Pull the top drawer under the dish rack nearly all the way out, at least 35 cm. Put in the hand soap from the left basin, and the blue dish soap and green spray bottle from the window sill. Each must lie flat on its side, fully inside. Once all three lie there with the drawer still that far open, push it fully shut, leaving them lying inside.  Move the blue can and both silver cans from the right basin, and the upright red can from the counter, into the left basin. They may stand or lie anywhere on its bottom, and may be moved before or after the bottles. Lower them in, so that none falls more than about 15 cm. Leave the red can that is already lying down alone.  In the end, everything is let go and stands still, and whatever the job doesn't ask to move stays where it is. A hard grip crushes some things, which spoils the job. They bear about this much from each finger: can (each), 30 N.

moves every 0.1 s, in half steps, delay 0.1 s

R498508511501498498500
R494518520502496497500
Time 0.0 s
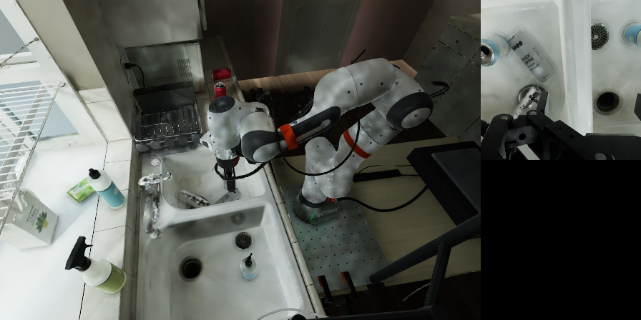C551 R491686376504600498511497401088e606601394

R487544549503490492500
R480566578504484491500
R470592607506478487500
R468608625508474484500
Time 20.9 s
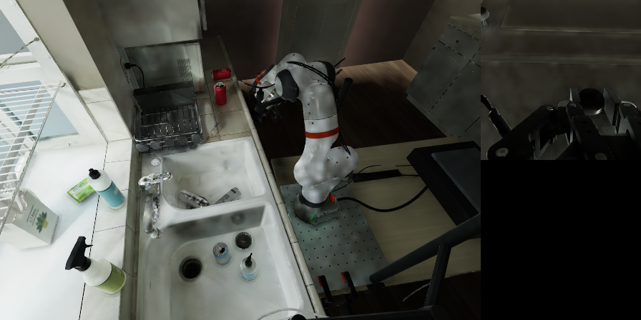C551 R514759526445583488522500402030e559625447

R654504532502500487490
R673504535503498481490
R681504538504498476490
R681504538505498474490
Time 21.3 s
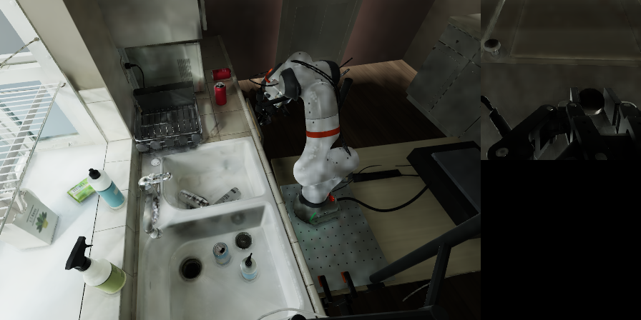C551 R533759531449585489521500402030e563624448

R677504537505498474490
R670504536504498476490
R669504535503498478490
R669504535502498479490
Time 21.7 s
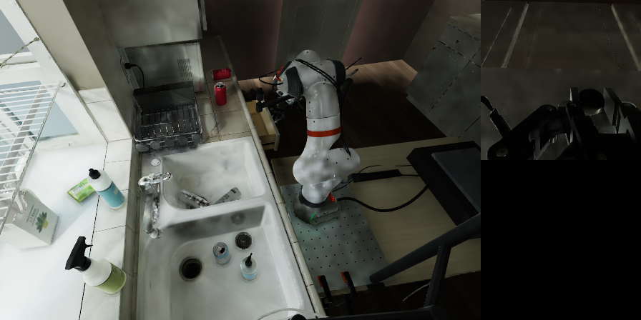C551 R553759535456589492521501402030e568625450

R670504533500498481490
R672504534499498483490
R673504532499496483490
R668504532499496483490
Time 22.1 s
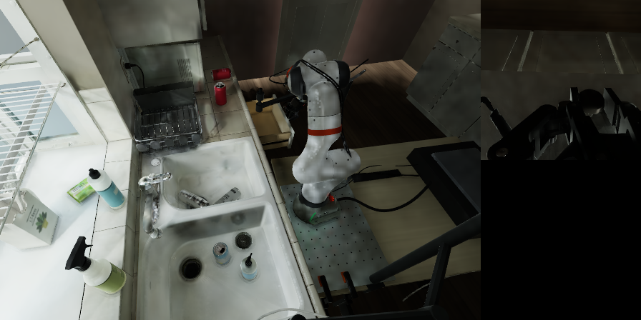C551 R577759540462592494520502402030e574627453

R665504530497496483490
R644504525497496486490
R625504520496496488490
R598504514495496489490
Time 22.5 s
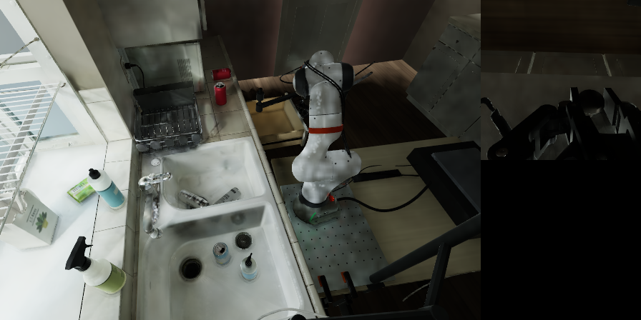C551 R595758544466594495521503402030e579630455

R577504510496496492490
R554504505496496492490
R538504501496498492490
R527504499494498494490
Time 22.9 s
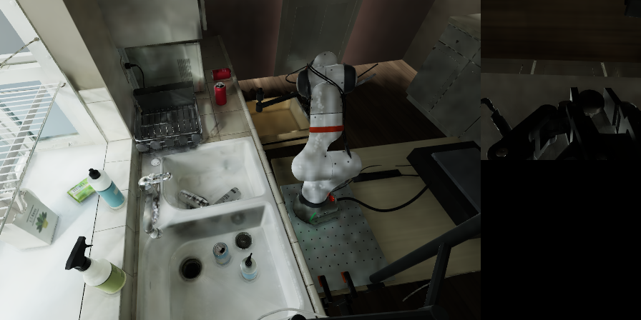C551 R603758546467594495521503402030e582633457

R523504498494498494490
R523504498494498494533
R523504498494498494533
R523504498494498494532
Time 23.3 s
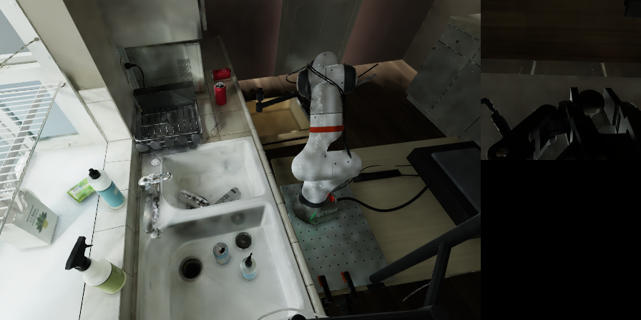C551 R604759546467594496521503402034e582633457

R520502494494498494523
R514498493495498497514
R504494493497500498505
R500492493
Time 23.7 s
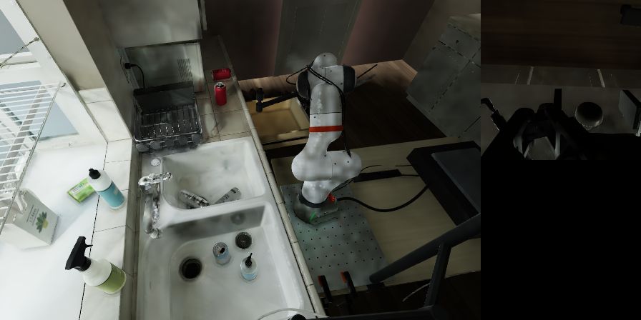C551 R607760547470595494523501403062e583635458

R496492495
R494494494
R496494495
R496494495
